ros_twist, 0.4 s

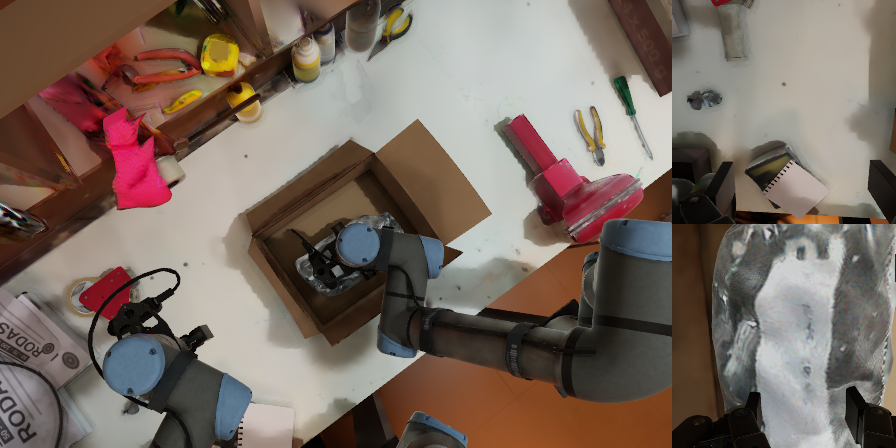R 470 17 141, 0 0 -100, 100 -3 0, 53. L 500 401 380, 0 13 -99, -3 -99 -13, 87. Camera 430 92 1373, 10 -7 -99, -59 -81 0

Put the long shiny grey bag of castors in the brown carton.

right_twist: {linear: {x: -0.017, y: -0.014, z: -0.048}, angular: {x: 0.00, y: 0.00, z: 0.00}}
right_gripper: {position: 0.014}
left_twist: {linear: {x: 0.000, y: 0.000, z: 0.000}, angular: {x: 0.00, y: 0.00, z: 0.00}}
left_gripper: {position: 0.088}
